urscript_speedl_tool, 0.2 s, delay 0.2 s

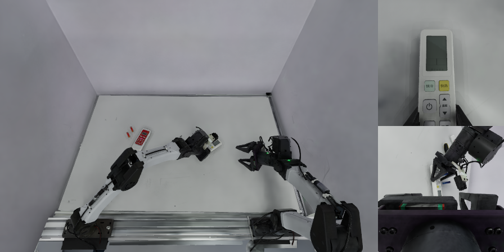R 236 819 400, -75 51 42, -26 -81 53, 68. L 93 938 481, 51 79 35, 57 0 -82, 35. Camera 964, 0 83 56, 100 0 0

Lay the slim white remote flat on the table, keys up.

speedl(in_tool([0.000, 0.000, 0.000, 0.00, 0.00, 0.00]), a=5) # right
rq_move(74) # right
speedl(in_tool([0.003, 0.001, -0.040, 0.01, 0.02, 0.01]), a=5) # left
rq_move(105) # left
